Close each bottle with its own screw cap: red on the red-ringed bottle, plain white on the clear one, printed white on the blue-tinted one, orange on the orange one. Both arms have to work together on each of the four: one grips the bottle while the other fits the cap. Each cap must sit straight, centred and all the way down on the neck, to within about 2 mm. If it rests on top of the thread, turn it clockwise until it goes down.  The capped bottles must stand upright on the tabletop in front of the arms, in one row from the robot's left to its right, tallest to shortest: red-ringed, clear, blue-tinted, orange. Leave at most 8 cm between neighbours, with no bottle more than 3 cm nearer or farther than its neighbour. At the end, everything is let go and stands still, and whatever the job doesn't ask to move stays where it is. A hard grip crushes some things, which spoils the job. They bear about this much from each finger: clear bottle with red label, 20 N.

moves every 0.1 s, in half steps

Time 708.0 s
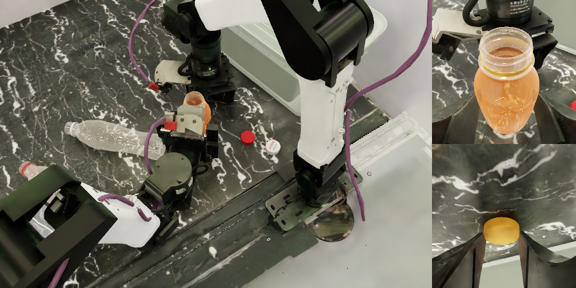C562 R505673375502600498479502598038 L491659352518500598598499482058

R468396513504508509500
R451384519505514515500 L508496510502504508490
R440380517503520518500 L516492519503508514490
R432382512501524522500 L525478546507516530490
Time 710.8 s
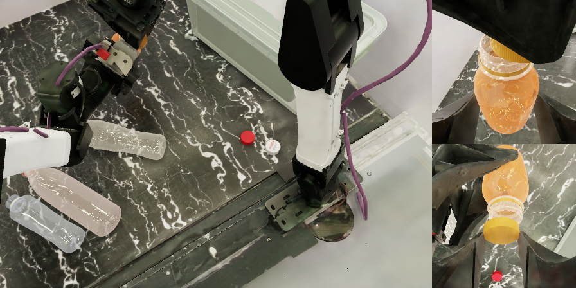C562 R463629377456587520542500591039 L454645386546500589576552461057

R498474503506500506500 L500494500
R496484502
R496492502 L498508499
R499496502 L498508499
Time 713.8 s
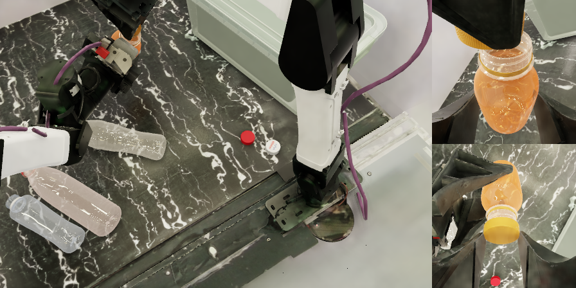C562 R461624379452584524542498591039 L454644385547500589576552460057

R492536505496500495500
R494538501494500494500
R497536501494500494500
R497532501496500495500
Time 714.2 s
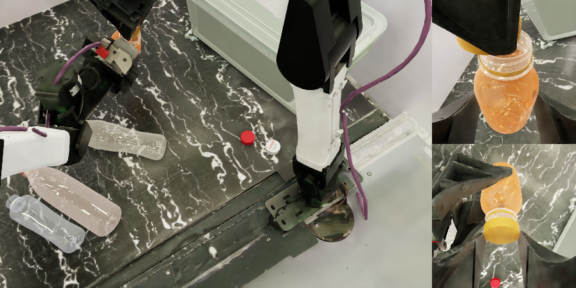C562 R460625380452584524542498591039 L454644385547500589576552460057

R498530499496500495500
R498530499496500495500
R500530500496500495500
R500524500
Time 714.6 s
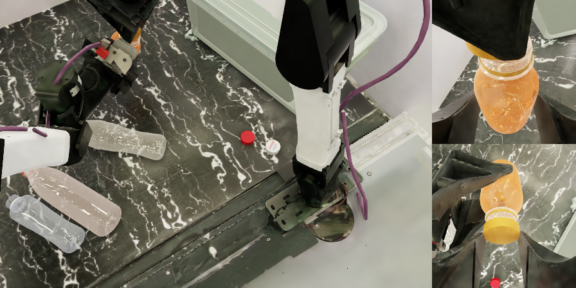C562 R461628379454586523542498591039 L454645386546500589576552461057

R499516502
R496504502 L503496499
R497496501 L503496499
R498494499 L503494499
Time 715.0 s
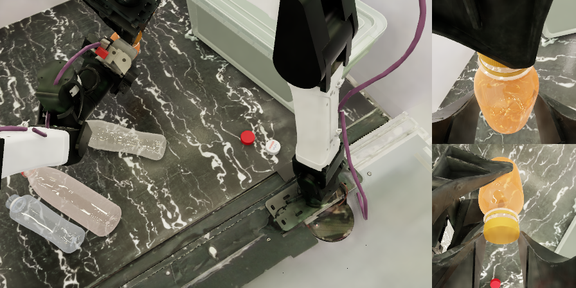C562 R460630380455586523542498591039 L454645386546501589576551461057

R498494499 L503496499
R500494500 L503494499
R500494500 L503494499
R500494500 L503496499
R498496499 L503496499
R498494499 L503496499
R500496500 L503496499
R499500502490516505500 L503496499
R497506501480534509500 L503496499
R496508502462564519500 L501496498
R496510502446590526500 L503496499
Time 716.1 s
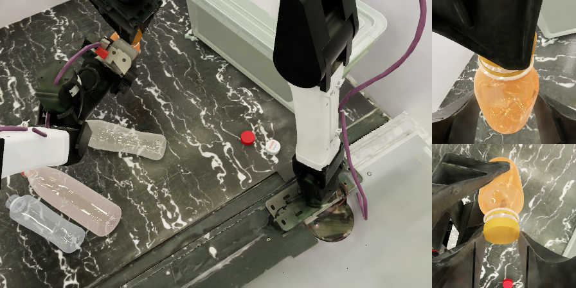C562 R460629380454586523556507583039 L454645386546500589576552461057

R496510502434608530500 L501496498
R496510502428618533500
R496512500425622534500
R496512500424626535500
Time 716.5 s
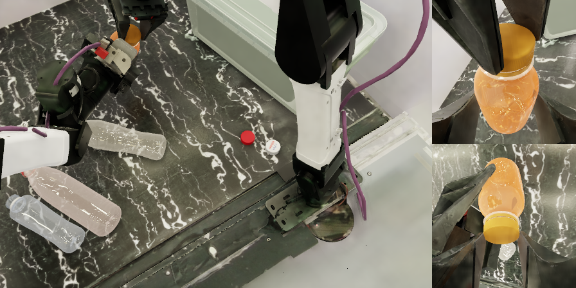C562 R461630380453586522583534545039 L454645386546500589576552461057

R497506498424626535500
R497496498425628538500 L502488501
R497488498426628539500 L502482504507500500490
R497488498426628539500 L502482504507500500490
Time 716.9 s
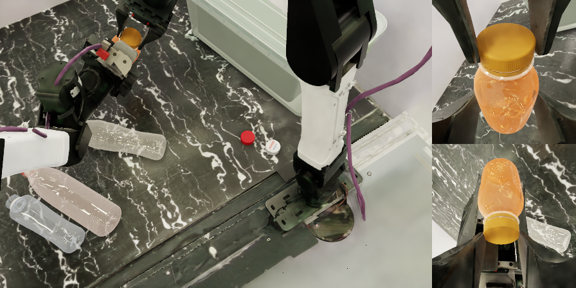C562 R461633380453586521581551470039 L454647385546503589576551459057

R497486498437610534500 L502482504507500500490
R498486499444594529500 L502484504506500499490
R498488499461562521500 L501486503
R498490499475538513500 L503490502
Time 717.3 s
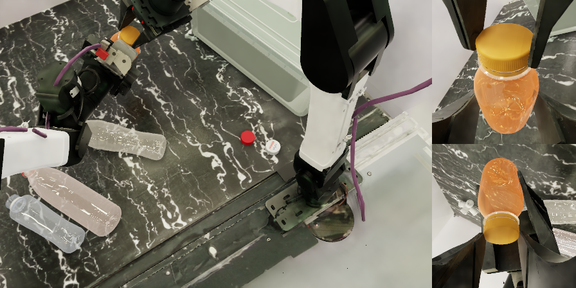C562 R461632379453586521554547431039 L453646385545501589576551461057

R498492499486522508500 L503492502
R498492499491514506500 L503492502
R498494499492510505500 L504494500
R499494497495508504500 L504494500
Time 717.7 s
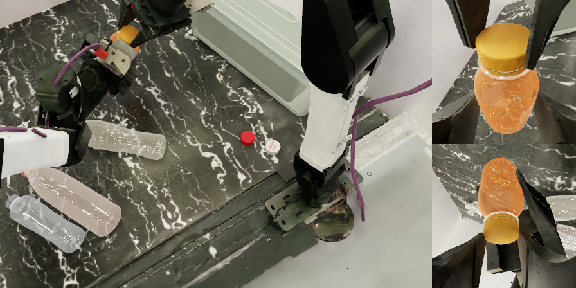C562 R461632379453586521550546426039 L453646386545501589577551461057

R499494497495506504500 L504494500
R499494497 L504494500
R499496497 L504496500
L504498500
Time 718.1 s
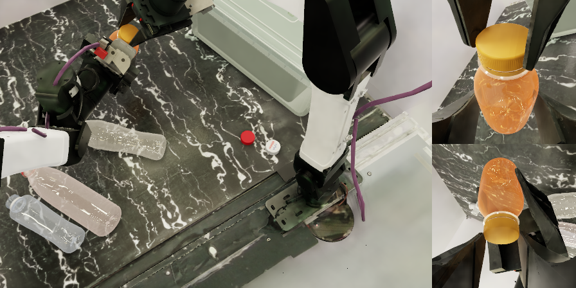C562 R461631379452585521547545424039 L453645386545500589577551461057

L506498499
L506500499
L506500499
L504500498
L504500498
L504500498
L503500499
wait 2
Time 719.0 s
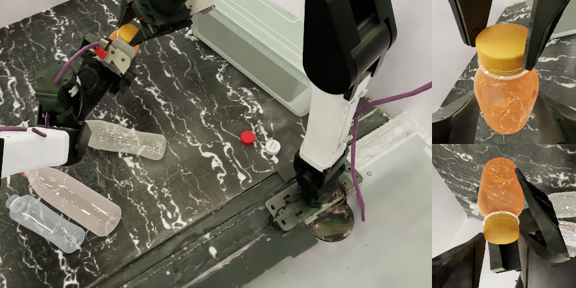C562 R461631380452585521546545423039 L453645386545500589577551462057

R501500498501498498515
R500500500501498498515
R502500501501498498513
R505502503 L485508502497494501490
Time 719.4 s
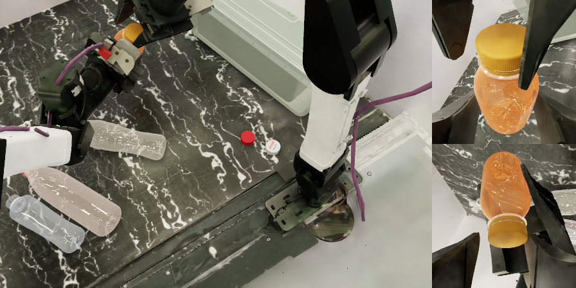C562 R461631379451585520547545424053 L456644385549499587575552459057

R505502503 L479510503497492501490
R505502503 L479510503497492501490
R505502503 L480510502497492501490
R505502503 L480510502497492501490
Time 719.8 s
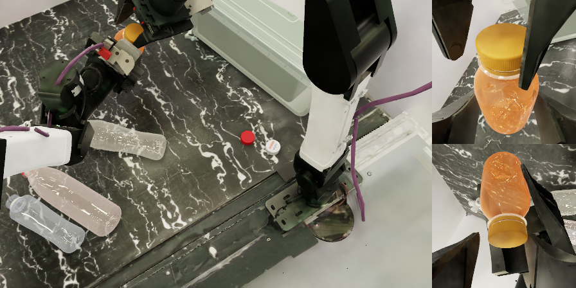C562 R461631379451585520547545424053 L456644385549499587575552459057

L483510501497494501490
R507492500 L488510500497494501490
R514482497 L488510500
R528456489 L491510499
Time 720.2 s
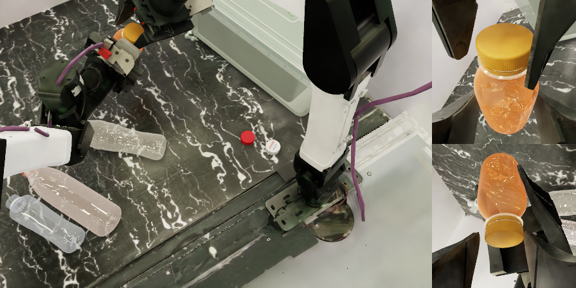C562 R461631379451585519548544424053 L456644386547499588575552460057

R541428483 L494510499
R571424469506484494500 L496514502493506496490
R596436456507468488500 L496518507488514493490
R613496439509440475500 L498528518477534484490
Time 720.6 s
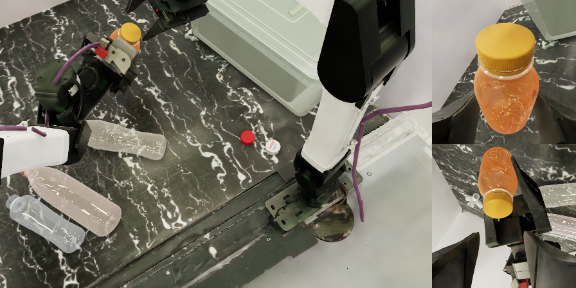C562 R471621377452585521554547430053 L453644386547500588576551459057

R616548426508420465500 L504536528469550474490
R614586418506404459500 L515544537463564468490
R616608412505396454500 L523572531454572464490
R620606412507392455500 L533600518444578465490
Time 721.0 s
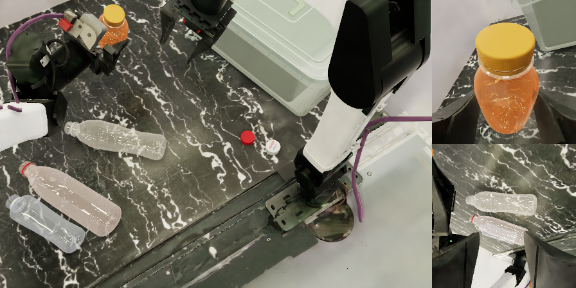C562 R486632368464593507584536460053 L449642395565498576571539441057

R620598417509392459500 L539606510441580466490
R624594422513392461500 L537600502443578467490
R627592428514394459500 L533594497446572469490
R626596434515394457500 L527596486452560475490
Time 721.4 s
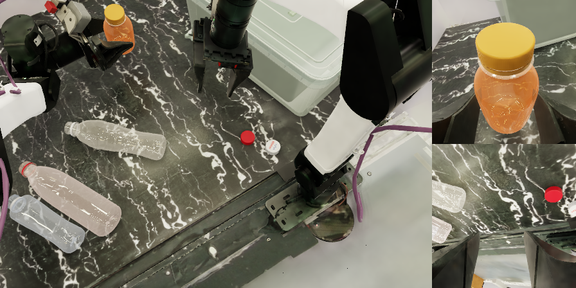C562 R503645358480598499598520508053 L451650401585498553552519417057

R621598441516396458500 L523600481456548480490
R600606442505416461500 L522594476463534487490
R577604459504434467500 L519582477470524491490
R540572492508460484500 L515566479477516495490
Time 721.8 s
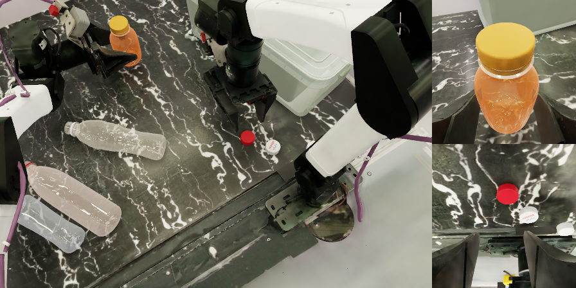C562 R517660348498600496588504547053 L452659400591498541541506409057

R516550508509478494500 L512550484483512497490
R505526510507490497500 L509542489487508499490
R503516507504494498500 L509542489487508499490
R507514497 L508542491487508499490
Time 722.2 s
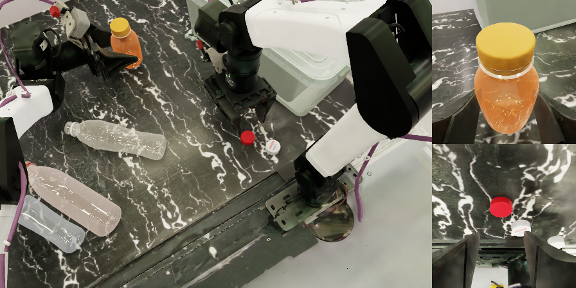C562 R517663350498600500585502553053 L453659399592498540540506408057

R510512492 L508542491487508499490
R511512490497500493500 L508542491487506499490
R512512489497500493500 L508542491485506498490
R511510490496500495500 L505536492487504499490
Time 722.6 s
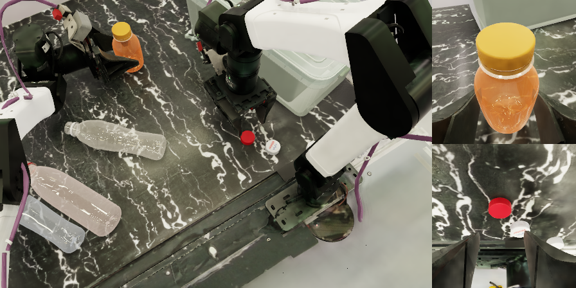C562 R518664350499600500585501553053 L453663398593499538538502407057

R507506493 L503520495491502499490
R504502498 L502504497
L501504498
L501504498
L500504500
L501504498
L500504500
L498504499
hold
L500504500
L501504498
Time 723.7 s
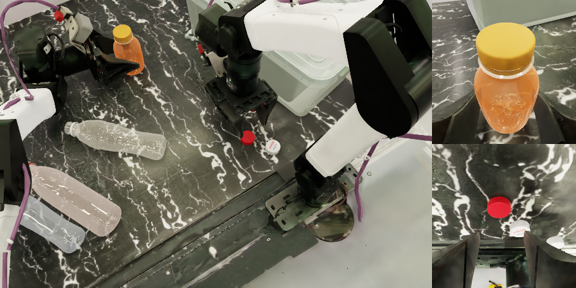C562 R518665349499600499584501554053 L453664398593499537537501407057

L501504498498500499526
L498504499498500499526
L500502500498500499522
hold
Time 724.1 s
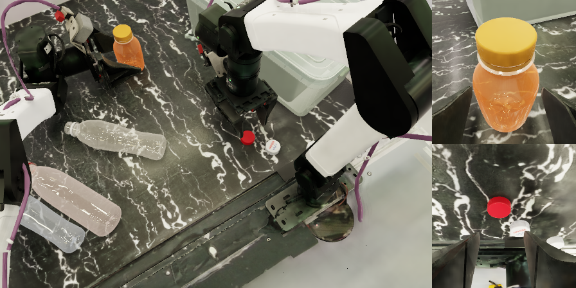C562 R518665349499600499584501554053 L453665398593500537537498407082

hold
L500496500
L499496502506500501500
L499496502506500501500
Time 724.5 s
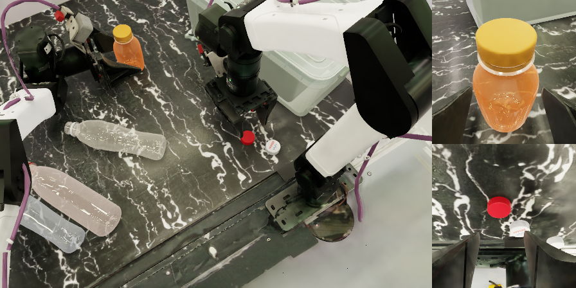C562 R518665349499600499584501554053 L453665398593500537537498407082

hold
L490488496
L481480493
L458456481502498501500
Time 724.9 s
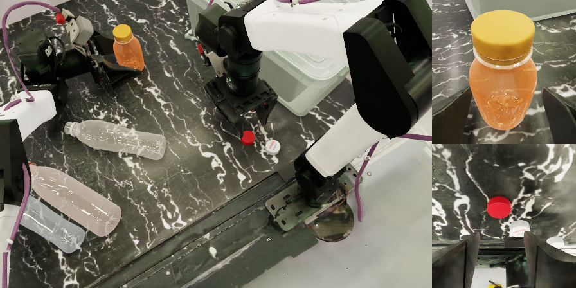C562 R518665349499600499584501554053 L453667397593500537537496407082

L436422474
L429390463487476506500
L433356461477458514500
L454358457460440520495
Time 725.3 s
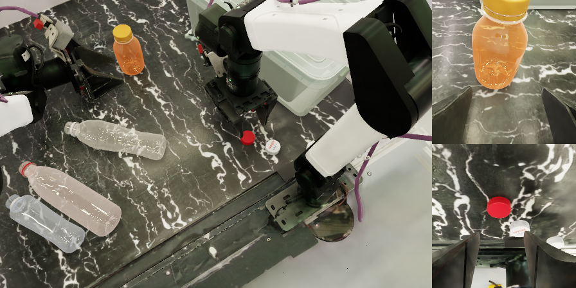C562 R518665349499600499584501554053 L442663389588508547548482414082

L472372466454430525495
L480418464442424525493
L482466453428420526500
L476496440418416522500
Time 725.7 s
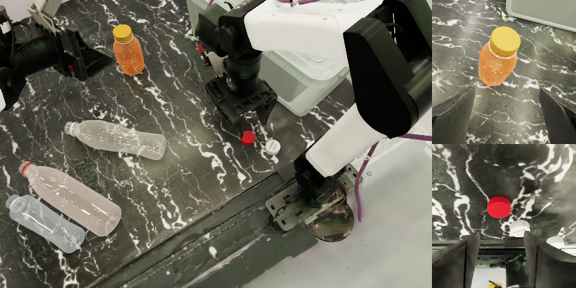C562 R518665349499600499584501554053 L440648384566531568575472440075

L467500428414414522500
L461494412415412523500
L457484403418412522500
L457476395422412523500
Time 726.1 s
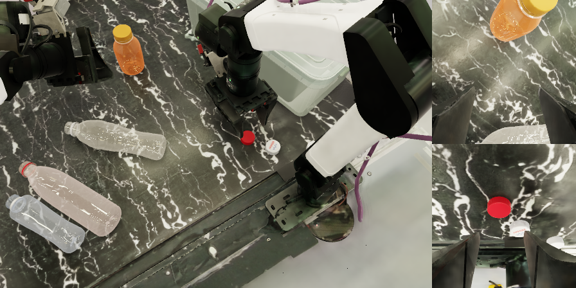C562 R518665349499600499584501554053 L438653375539562568591464480075

L455468387426412525500
L455472371428412526500
L455478357426412525500
L456490343425412526500
